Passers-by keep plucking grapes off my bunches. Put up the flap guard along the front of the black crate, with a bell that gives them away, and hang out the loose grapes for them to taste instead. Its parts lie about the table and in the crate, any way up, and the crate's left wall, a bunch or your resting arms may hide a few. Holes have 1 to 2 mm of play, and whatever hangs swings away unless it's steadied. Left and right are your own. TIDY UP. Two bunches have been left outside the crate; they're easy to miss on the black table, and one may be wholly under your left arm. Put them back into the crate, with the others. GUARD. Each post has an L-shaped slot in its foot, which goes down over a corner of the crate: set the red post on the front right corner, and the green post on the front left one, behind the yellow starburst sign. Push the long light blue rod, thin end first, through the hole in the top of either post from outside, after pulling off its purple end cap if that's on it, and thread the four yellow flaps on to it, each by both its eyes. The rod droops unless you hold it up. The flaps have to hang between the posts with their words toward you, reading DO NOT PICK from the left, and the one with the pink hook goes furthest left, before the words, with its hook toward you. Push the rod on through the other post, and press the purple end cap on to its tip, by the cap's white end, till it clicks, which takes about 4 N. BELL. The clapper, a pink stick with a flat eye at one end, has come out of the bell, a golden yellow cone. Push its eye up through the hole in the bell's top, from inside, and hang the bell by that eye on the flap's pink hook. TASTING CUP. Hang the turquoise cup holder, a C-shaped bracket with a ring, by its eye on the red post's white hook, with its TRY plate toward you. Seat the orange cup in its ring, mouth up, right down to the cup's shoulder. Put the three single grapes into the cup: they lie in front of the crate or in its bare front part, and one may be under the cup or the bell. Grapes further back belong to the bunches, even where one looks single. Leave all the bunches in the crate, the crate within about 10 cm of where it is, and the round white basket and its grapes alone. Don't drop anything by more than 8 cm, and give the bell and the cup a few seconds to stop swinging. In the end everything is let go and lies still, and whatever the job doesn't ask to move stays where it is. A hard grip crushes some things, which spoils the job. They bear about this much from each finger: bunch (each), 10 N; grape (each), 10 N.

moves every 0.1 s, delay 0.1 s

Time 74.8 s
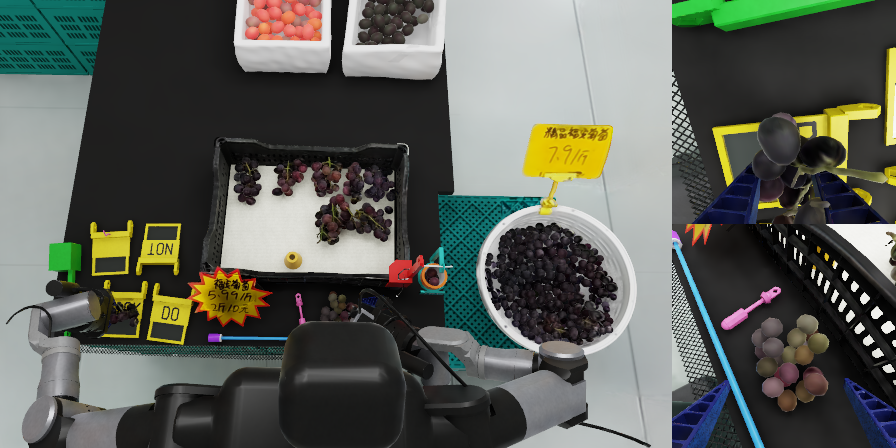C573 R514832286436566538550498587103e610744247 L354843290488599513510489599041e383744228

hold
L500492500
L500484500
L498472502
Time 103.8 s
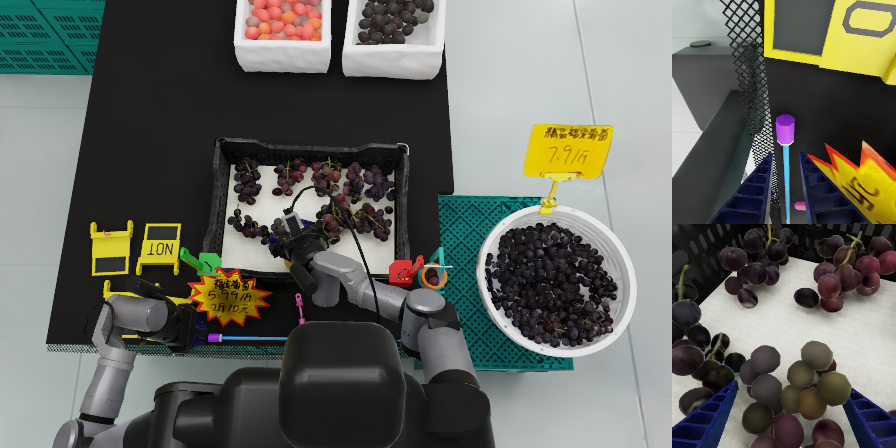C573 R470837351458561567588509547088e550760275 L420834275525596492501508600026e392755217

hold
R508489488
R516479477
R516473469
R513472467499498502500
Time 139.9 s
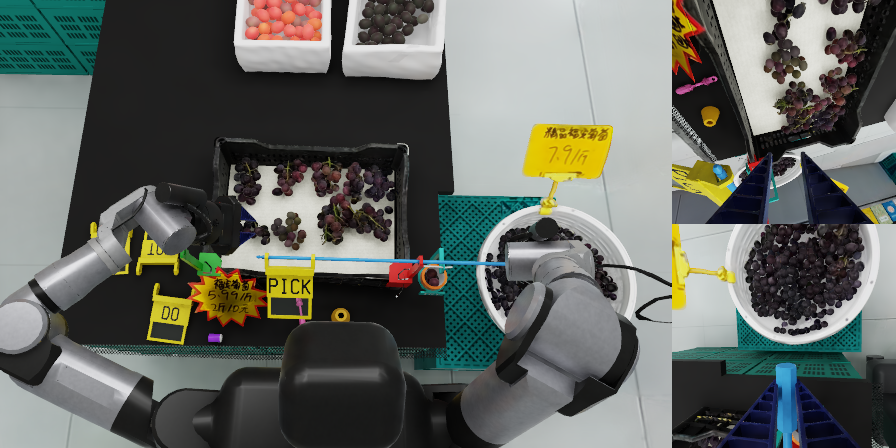C573 R610771308532593519497521402017e572650260 L455773330535591523503475597028e386697267

L448533508495495526500
L450536516492495525500
L451538521490495522500
L451539523489495519500
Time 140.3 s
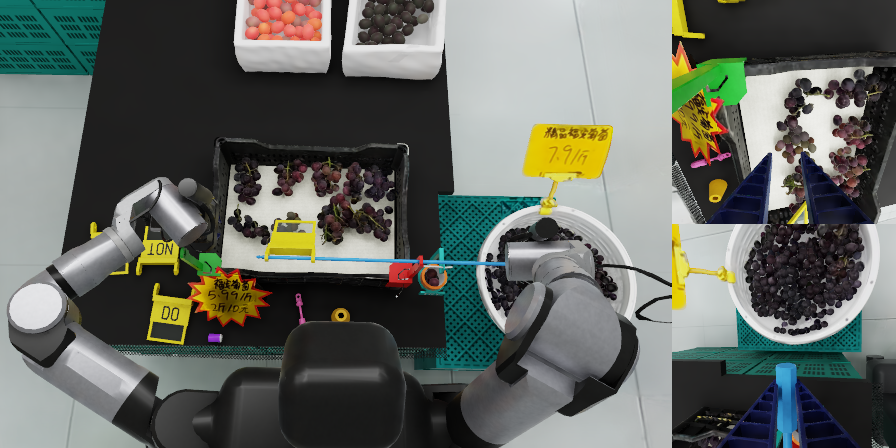C573 R610771308532593519497521402017e572650260 L432788334499599516504484599028e391701273

L451542515488495515500e525532527
L451544507488495512500e523535520
L453548493490495507500
L454547484492496504500
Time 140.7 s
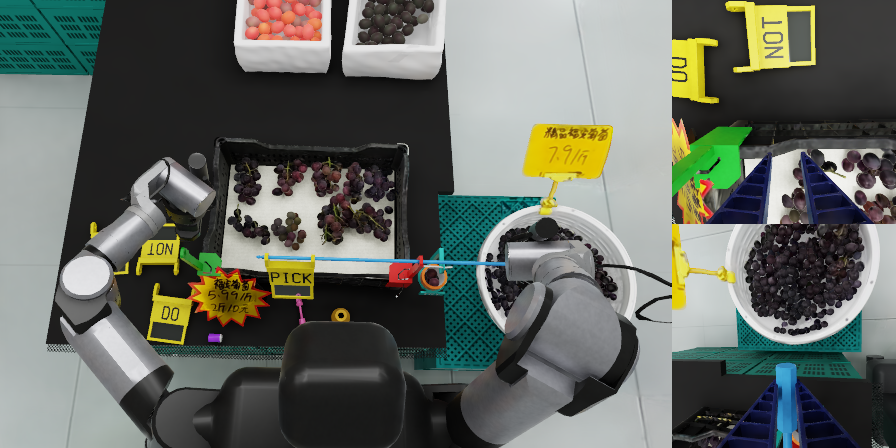C573 R610771308532593519497521402017e572650260 L413806339478598499501501600028e400713283

L454547478495498503500
L457546478497499502500
L459540479
L463535481499499502500
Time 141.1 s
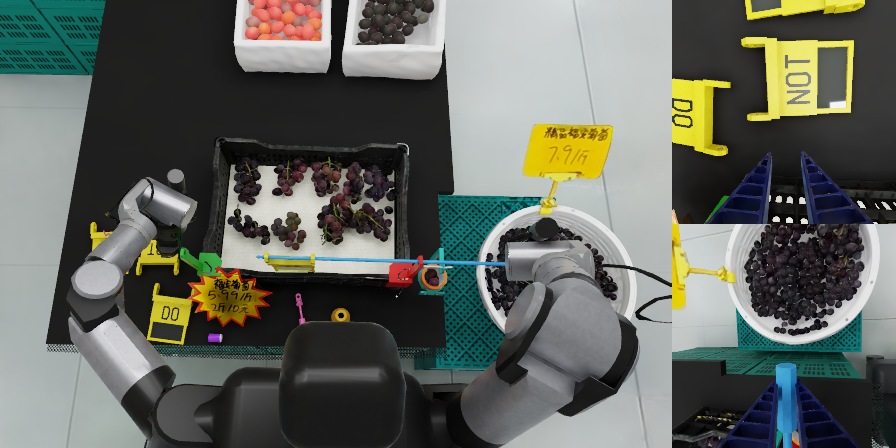C573 R610771308532593519497521402017e572650260 L396824331475597493500508600028e400722282

L479520490
L493506496
L501500502
L501499502
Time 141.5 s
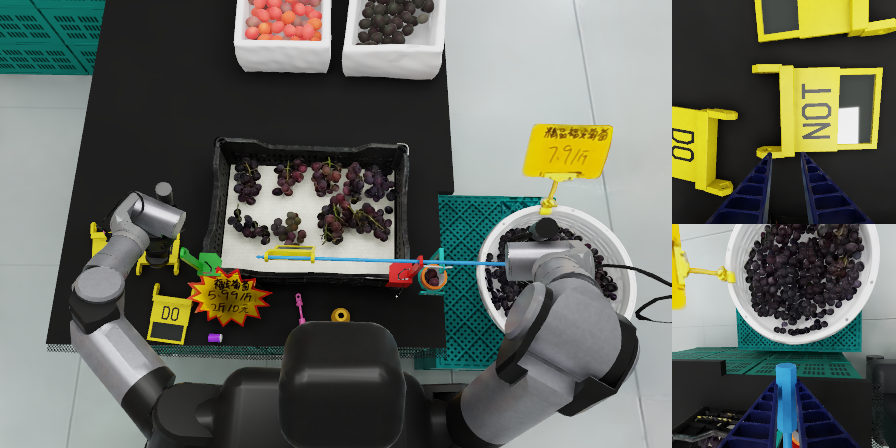C573 R610771308532593519497521402017e572650260 L388831327473596491499509600028e398726279

L501499502
L500499502
hold
hold
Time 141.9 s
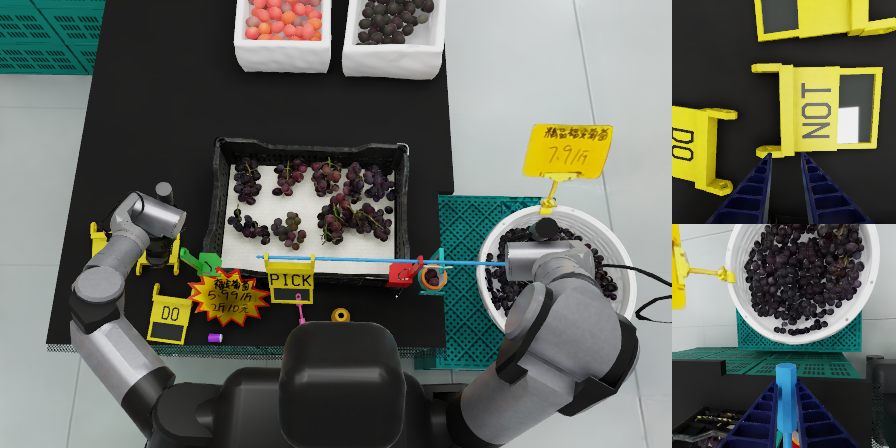C573 R610771308532593519497521402017e572650260 L388831327473596492499509600028e398726279

hold
hold
hold
hold
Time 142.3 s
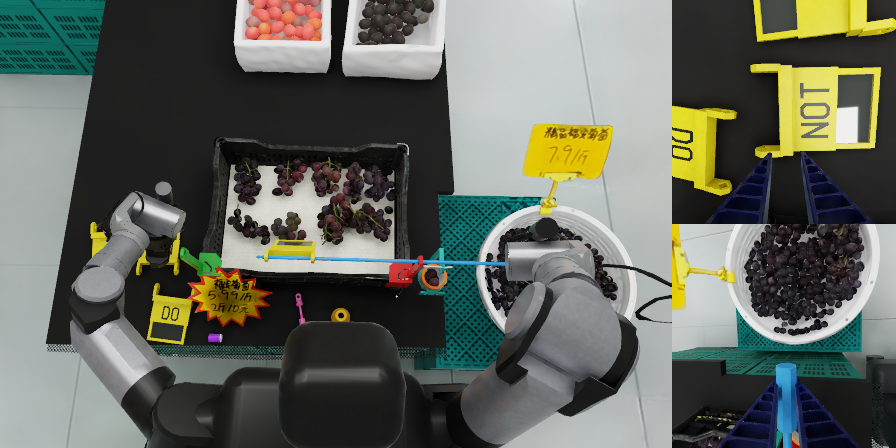C573 R610771308532593519497521402017e572650260 L388831327474596492499508600028e398726279

hold
hold
hold
hold
